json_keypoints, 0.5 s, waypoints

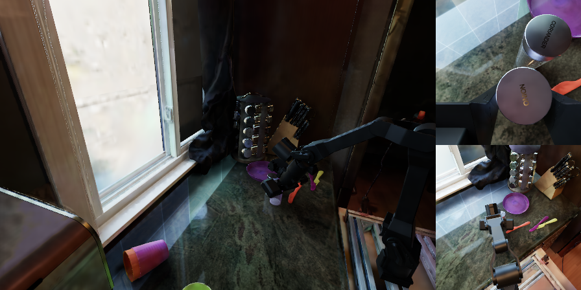R 347 -153 57, 39 -27 -88, -56 -83 0, 38. Camera 271 555 546, 39 -83 -40, -90 -43 1
{"arm": {"points": [300.5, -121.0, 162.6, 363.6, -129.1, 56.8, 331.0, -177.0, 56.9]}}

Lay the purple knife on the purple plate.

{"arm": {"points": [267.0, -114.6, 220.0, 334.2, -117.2, 113.3, 287.0, -178.8, 113.2]}}
